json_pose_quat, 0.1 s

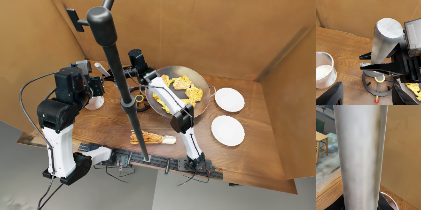R 309 242 428, -23 97 -9, 91 25 33, 17. L 225 237 507, 88 7 -46, 14 -98 12, 45. Camera -164 -45 984, 51 3 -86, 6 -100 0
{"right": {"position": [0.309, 0.242, 0.428], "rotation": [0.451, -0.357, -0.648, -0.500], "gripper": 0.017}, "left": {"position": [0.225, 0.237, 0.507], "rotation": [0.016, 0.851, 0.092, 0.517], "gripper": 0.045}}

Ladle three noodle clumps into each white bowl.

{"right": {"position": [0.324, 0.208, 0.468], "rotation": [0.427, -0.407, -0.603, -0.537], "gripper": 0.000}, "left": {"position": [0.234, 0.233, 0.501], "rotation": [0.024, 0.854, 0.094, 0.511], "gripper": 0.046}}
